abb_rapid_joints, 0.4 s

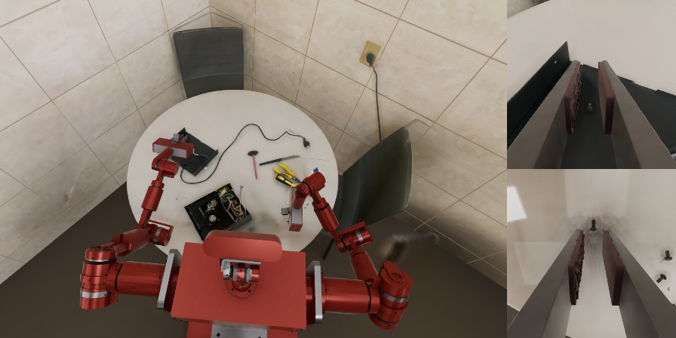R joints 144 -90 -123 -82 33 127 -48, 348 -179 20, 0 0 -100, 100 0 0, 14. L joints -117 -93 100 -77 2 45 -4, 719 361 69, 85 -11 -52, -13 -99 0, 13. Camera -119 -17 1225, 51 2 -86, 7 -100 3
T_ROB_R: MoveAbsJ [144.2,-90.0,-122.6,-82.3,32.8,126.7,-48.3], vmax, fine, tool0;
T_ROB_R: g_MoveTo 14.1;
T_ROB_L: MoveAbsJ [-117.1,-92.7,99.7,-76.6,1.7,45.3,-4.3], vmax, fine, tool0;
T_ROB_L: g_MoveTo 12.7;

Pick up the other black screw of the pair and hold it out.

T_ROB_R: MoveAbsJ [143.7,-90.1,-122.7,-82.2,32.4,126.2,-47.7], vmax, fine, tool0;
T_ROB_R: g_MoveTo 14.6;
T_ROB_L: MoveAbsJ [-116.7,-92.7,99.7,-76.4,1.6,45.1,-4.2], vmax, fine, tool0;
T_ROB_L: g_MoveTo 11.1;
